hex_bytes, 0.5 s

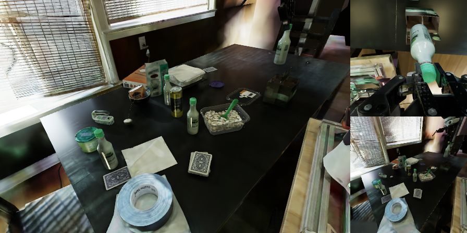R 464 166 829, 24 95 -20, 67 -1 74, 26. Camera 520, -3 59 81, 100 5 0

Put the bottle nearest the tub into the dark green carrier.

7E982B88F7F57FD7FFFF5
